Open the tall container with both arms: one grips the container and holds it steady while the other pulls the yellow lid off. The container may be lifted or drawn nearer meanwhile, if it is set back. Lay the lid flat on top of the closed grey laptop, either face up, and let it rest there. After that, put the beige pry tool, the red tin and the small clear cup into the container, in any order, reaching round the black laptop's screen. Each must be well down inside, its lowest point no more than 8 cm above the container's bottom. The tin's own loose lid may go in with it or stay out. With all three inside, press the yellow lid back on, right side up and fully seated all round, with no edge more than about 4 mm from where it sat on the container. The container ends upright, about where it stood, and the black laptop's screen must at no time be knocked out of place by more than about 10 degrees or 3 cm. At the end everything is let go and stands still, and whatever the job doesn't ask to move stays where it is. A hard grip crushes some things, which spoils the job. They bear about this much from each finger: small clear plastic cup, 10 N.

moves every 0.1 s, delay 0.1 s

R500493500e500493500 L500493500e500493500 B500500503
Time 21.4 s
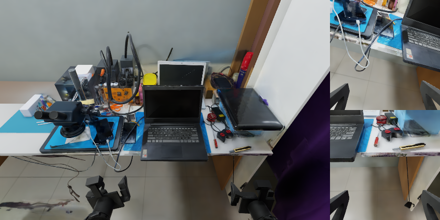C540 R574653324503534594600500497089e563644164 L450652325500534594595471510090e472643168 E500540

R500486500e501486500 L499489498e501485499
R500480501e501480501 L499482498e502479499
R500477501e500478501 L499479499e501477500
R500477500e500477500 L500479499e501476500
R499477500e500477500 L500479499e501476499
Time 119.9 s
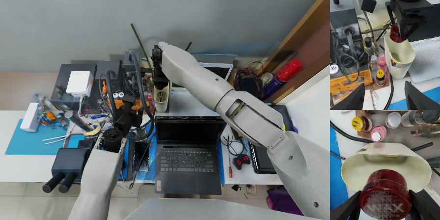C565 R500684371496600500501500600056e569617287 L476667332526547585596499471050e447647178 E500564

R500498500
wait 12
R500498500
R500498500
hold
R499513501500502500490
R499527501500505500490
R498541499499506500490
R495548492497503500490
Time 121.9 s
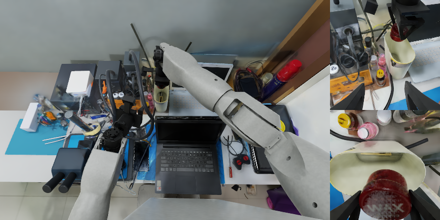C565 R502689375497600503506497600056e566617286 L476667332526547585596499471050e447647178 E500564

R493542491
R493533494
R494525498
R494520499
R494515498
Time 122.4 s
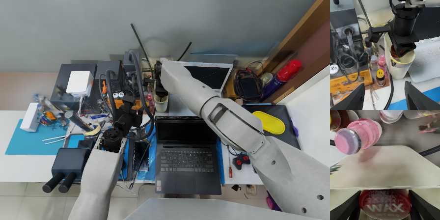C565 R502709372497600501507500600056e555619283 L476667332526547585596499471050e447647178 E500564

R495512498
R495504500
R496499500
R497497500
R498497500
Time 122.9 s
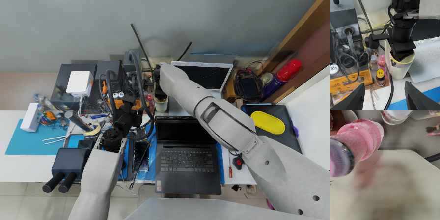C565 R501714372498600500507500600056e550618283 L476667332526547585596499471050e447647178 E500564

R497497501
R497497500
R498497501
R499498500
R499498500
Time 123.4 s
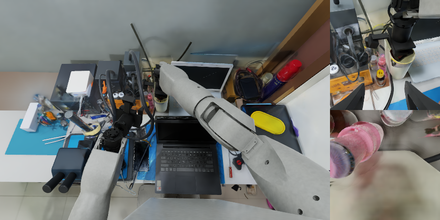C565 R501713372497600500507500600056e550617283 L476667332526547585596499471050e447647178 E500564

R499498500
R499498500
R500498500
R500498500
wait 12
R500499500500501500514
R500498500500501500505
hold
hold
hold
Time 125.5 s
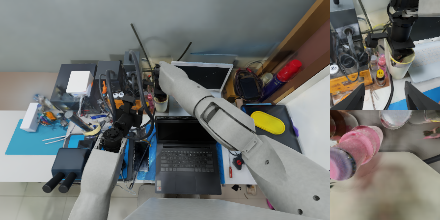C565 R500713372496600500507500600060e550617283 L476667332526547585596499471050e447647178 E500564

hold
hold
R500493500
R500487500
R501477501 L500501499500503505500
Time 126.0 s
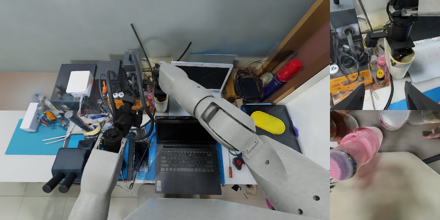C565 R499711372496600500508500600060e551618283 L476667332526547585596499471050e447647178 E500564

R503473501 L500503499499506510500
R504464501 L498505499499509515500
R505457502 L498506500499511517500
R519457499 L497507500499513519500
R534461498503501500500 L496508500498515520500
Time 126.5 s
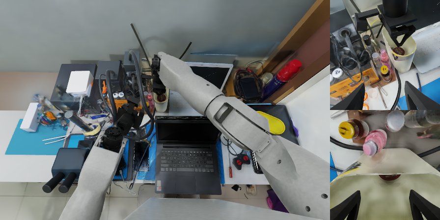C565 R499696371495600499508502600060e563619284 L476670331526552581590517460050e436645182 E500564

R558476493503504500500 L495509500498517522500
R575490489502505499500 L493509501499518523500
R583501481500506499506e572515471 L493510501499519523500
R586503478500506500506e571515465 L493511501499519523500
R586503477501506500509e569512462 L492511502500520524500
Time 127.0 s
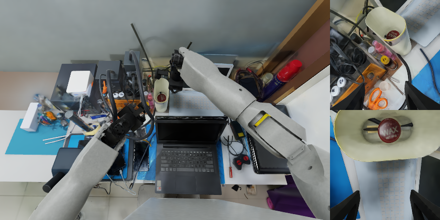C565 R522686367494600502513498599063e589623279 L477676329529564571563543436050e413639194 E500564

R586503476501506499506e566508461 L491510502500520523500
R585503475500506499508e562504460 L490509504500520522500
R584503474500506499505e558501459 L489509505501520521500
R581503474499506499508e554498459 L490509506501520520500e477479531
R576503473499506498506 L489510506501519520500e482482529
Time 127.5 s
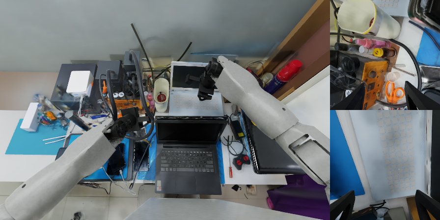C565 R558685358494600505523497597075e615626262 L476684328527575560518558420050e396629210 E500564

R570502472499506498508 L491512506501519520500
R567500472499506498505 L492514505500520520500
R568498471499506498508 L489514509500519521500
R568498470499507497505 L488513512501518521500
R565498470498507496500e531489462 L489514513501517521500
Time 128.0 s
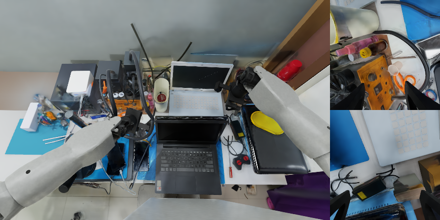C565 R587685347495600504533498594086e634623246 L474692328520583552474556421050e390623222 E500564

R560499469498507496500e526490463 L489517513501517522500
R547501472498506496500 L488519514500516523500
R536504472498505497500 L489520516500515523500
R529503479499505497500 L493519517500514521500
R525500484500505497500 L494519517500512520500
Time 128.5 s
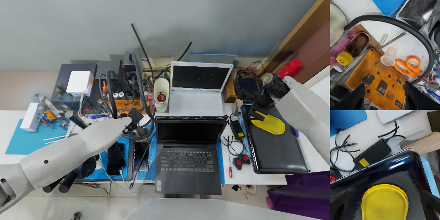C565 R615684333502600503545497589088e647618230 L467705333498587549430534437050e393622235 E500564

R513501489499503498500e500502488 L492518516500510519500
R504499495e495506493 L493516516500508517500
R498501498 L495513514499506514500
R494503497 L495512513499505513500
R498501498 L496510511500505511500
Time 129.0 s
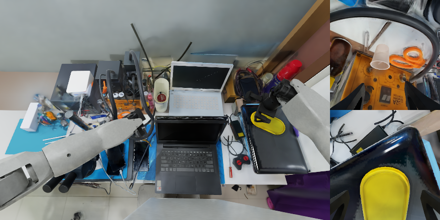C565 R620684331504600503549495587088e648618226 L463714338481585550415512448050e400624244 E500564

L496509510500504510500
Re495504497 L498505505500502506500
Re495504497 L500501503
hold
L500498500
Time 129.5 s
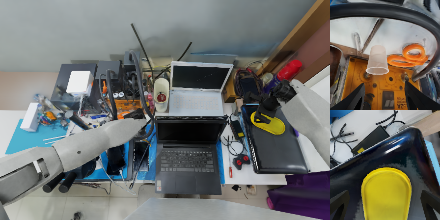C565 R620684330504600502548496587088e647620225 L461718342472582551412500452050e404626248 E500564

R501498500 L500498500
R501497501 L500498500
R501498500
hold
hold
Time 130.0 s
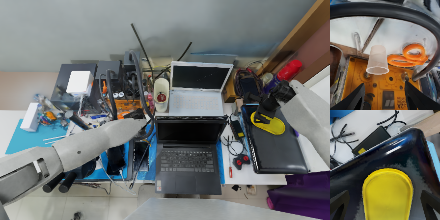C565 R620685330504600502548496587088e647620225 L461718342472582551412500452050e404626248 E500564

hold
R500498501 L500498500
R500498501
R500498501
R500498500
R500498500
R500498500
R501498500
R501498500
hold
R500498500
R500498500
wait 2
R500498500
hold
L502508505
L505517509499500500500
L505521511
L504519511
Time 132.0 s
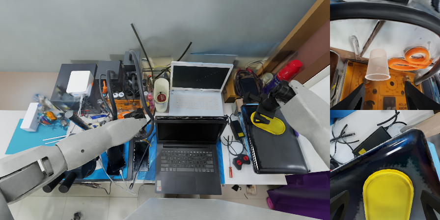C565 R619685330504600502548496588088e647620225 L461721343472582550412499452050e406627249 E500564

L501514509
L497511507
L499505504500500499495
L501501501500500499495
L502499500500500499495
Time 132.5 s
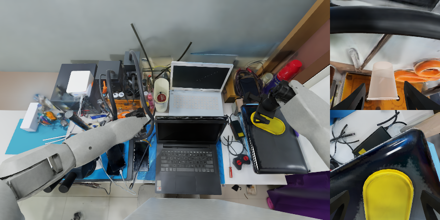C565 R619685330504600502548496588088e647620225 L461728347472582550412499452048e411629251 E500564

L502499500500500499495
L502499500499500500495
L502499499499500500495
L502498500500500500495
L500498500500500500495
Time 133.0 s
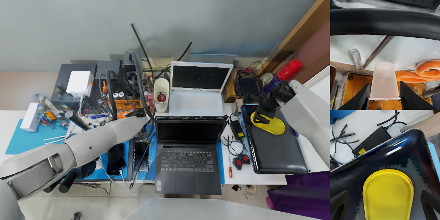C565 R619685330504600502548496588088e647620225 L461728347472582550412499453037e412629251 E500564

hold
hold
hold
L501492499
L501486497
L503479496
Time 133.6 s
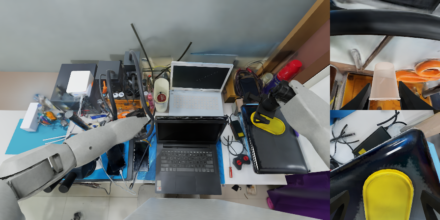C565 R619685330504600502548496588088e647620225 L462727347472582550412499453035e411629251 E500564

L501475496
L497483497
L497492499
L498497500
L498499499
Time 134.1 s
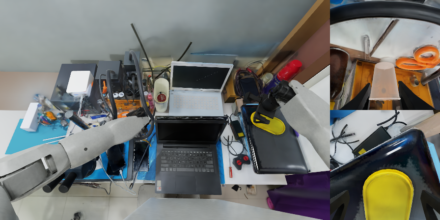C565 R619685330504600502548496588088e647620225 L464720345473582550411499454035e408627250 E500564

L498499499
L498498500
L498498500
L499498500
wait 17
L497488499500495497500
L494477498499491494500
L494466499500487491500
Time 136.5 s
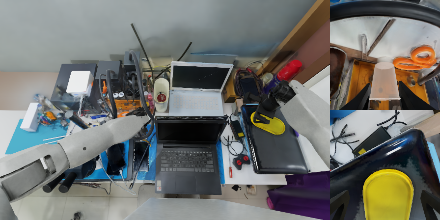C565 R619685330504600502548496588088e647620225 L463719344473583548413501450035e407627250 E500564

L494463500501486490500
L501461503503484488500
L506462504504483486500
L514464510505482483500
L521464515505482482500
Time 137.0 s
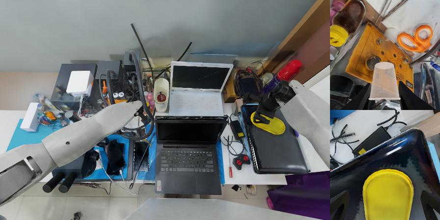C565 R619685330504600502548496588088e647620225 L463699348478587545433520428035e403625248 E500564

L529468521505483481500
L539473524504484480500
L549481524501486480500
L550486524499488481500
L547492523497490484500
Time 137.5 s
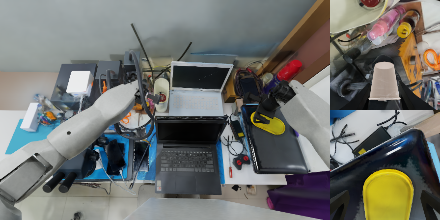C565 R619685330504600502548496588088e647620225 L476686359493589545467540414035e411629251 E500564

L544495521495491486500e544512518
L538496520494493489500
L536498517493494491500
L530499512493496493500
L526500510493497494500
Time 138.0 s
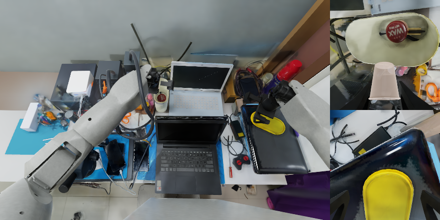C565 R619685330504600502548496588088e647620225 L493685368506593535487536407035e428634259 E500564

L516499505496499496500
L506498504
L502498501
hold
hold
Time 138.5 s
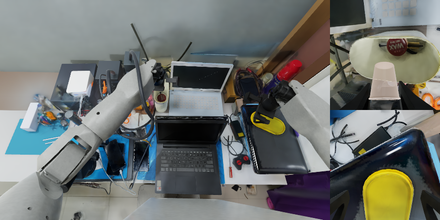C565 R619685330504600502548496588088e647620225 L499685370509595530491531405035e435633264 E500564

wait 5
L503508501494498505500
L505518503488497510500
L508527507486496511500
L514529509488497509500
L510531506493498505500
L505532503497499502500
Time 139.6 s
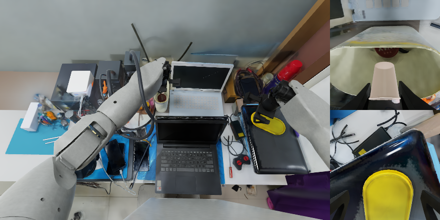C565 R619685330504600502548496588088e647620225 L500697371495599513493512401035e446630272 E500564

L503529498
L498528497
L500522497
L500516498
L505507498
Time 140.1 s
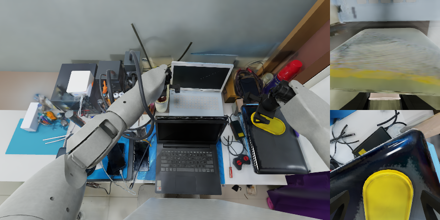C565 R619685330504600502548496588088e647620225 L499711372492599511493511401035e453631273 E500564

L505501499
L503498500
L501498500
hold
L501498500
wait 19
L500499500500500500509
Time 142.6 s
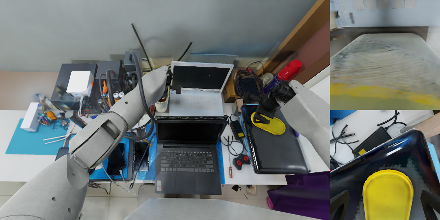C565 R619685330504600502548496588088e647620225 L500712372493599511493511401035e455631273 E500564

L500499500500500500509
L500498500500500500506
hold
hold
hold
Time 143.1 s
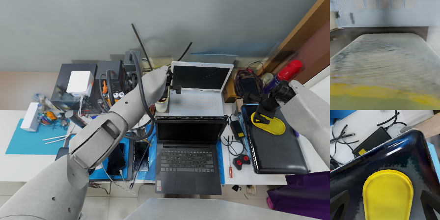C565 R619685330504600502548496588088e647620225 L500712372493599511493511401043e455631273 E500564

L500492500
L500486500
L499478500
L498472501
Re495504498 L494463502
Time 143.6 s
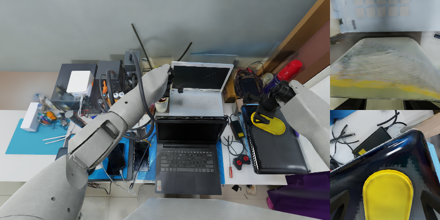C565 R619685330504600502548496588088e646620225 L503707370494599510492510401043e453631273 E500564

Re494505498 L493454503
L497460505505498499500
R497501498 L500471506507497498500
L501494501508494495500
R501497501 L500510496509492493500
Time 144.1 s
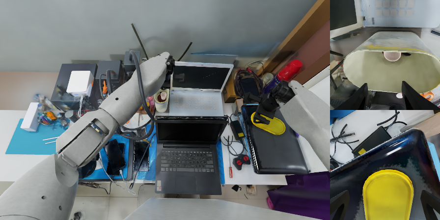C565 R619685330504600502548496588088e645621225 L504689374498599517497517402043e446630272 E500564

R501497501 L497517488510490491500
R500498501e494504498 L495515483509488490500
Re494505498 L492505480510486487500
L488497481511484485500e504528441
L484487479512483482500e508528434
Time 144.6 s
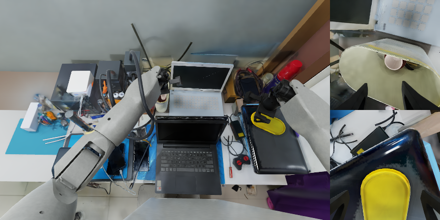C565 R620684331504600503548496587088e644623224 L502693370510593535520533408043e445640256 E500564

R502498500 L482483476512481480500e515527428
R502497501 L484476470513479477505e521526422
R501497500 L482472466512478475505e528524418
R500498500 L477469462512477473500e534520415
L473465460512476471500e542516413
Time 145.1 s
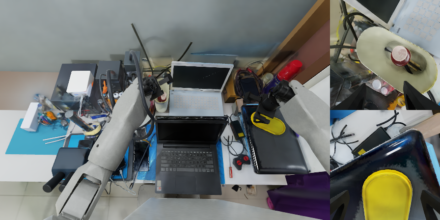C565 R619685330504600503548496588088e644623224 L496685366520583551546538420047e448648237 E500564

Re495503498 L467462458512475470500e548511413
R500498500e495504498 L466462454512475469500e553506414
R501507501 L468465451511476470500e554501417
R504515502499500501500 L469469449510476471500e552496421
R506520502 L471476450508478474500e545492427
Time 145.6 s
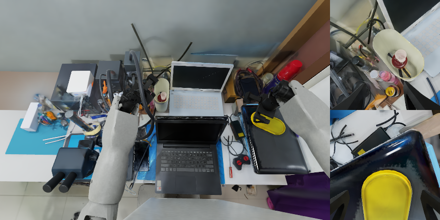C565 R620686331504600503548496588088e642625224 L486672354531565570578524443047e462653209 E500564

R504521501 L475482452507480478500e537489434
R504515499 L481490456505484483500e528487442
R506509496 L487497461504487487500e519487451
R509503494 L493503469503491492500
R510499495 L496506476502493495500
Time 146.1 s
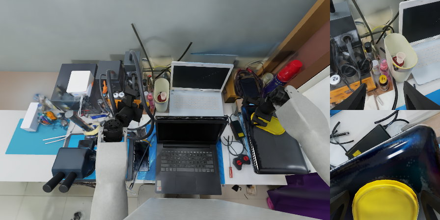C565 R622694330503600502548497588088e639627224 L477666336527548583594504467047e475650184 E500564

R507498498500500500481e498501495 L499503487501496497500e498494483
R504497500500500500481e496502497 L501499495e490497492
R502498501500500500487 L499497499
R499499499500500500488 L498497500
R500499499500500500488 L499497500
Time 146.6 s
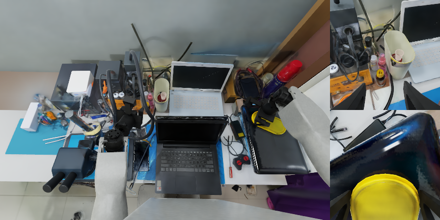C565 R625694330503600502548497588082e639628222 L476668331525546585596500472047e475648177 E500564

R501498500500500500488 L500497500
R501498500 L500497500
R501497501 L500498500
R501498500
hold
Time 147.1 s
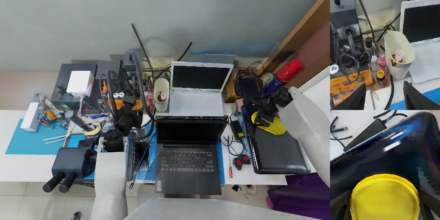C565 R625694330503600502548497588082e639628222 L476668331525546585596500472047e475648177 E500564

hold
hold
R500498501
R500498500
R500498500
R500498500
hold
hold
hold
hold
L500498500
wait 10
R500491500
R500484500
R495477503500498500490
R494473505501496499490
R484477509501490499490
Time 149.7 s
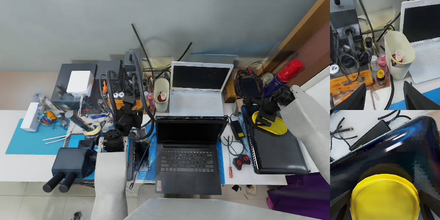C565 R623691329502600501547499588082e640627222 L476668331525546585596500472047e475648177 E500564

R475482512500486500490
R466487515500483501490
R461488517500481501490
R454489520501478501490e495493530
R451490522501476501490e493492534
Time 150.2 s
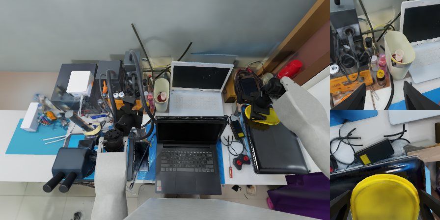C565 R612684333502600500525499597082e640625229 L476668331525546585596500472047e475648177 E500564

R450489524500475501490
R452488528501475501490
R447491527501475502490
R443494523500475503490e479495538
R442494518501476502490e481493535
